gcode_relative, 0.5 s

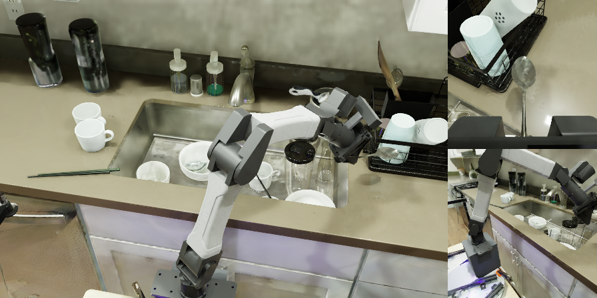R 387 -346 132, 37 -67 -65, -89 -44 -6, 12. Camera -551 -181 993, 72 14 -68, 19 -98 0

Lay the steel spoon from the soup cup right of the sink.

G91 G1 X22.1 Y-62.6 Z-68.6 A2.2 B-4.0 C-6.7 S0.0
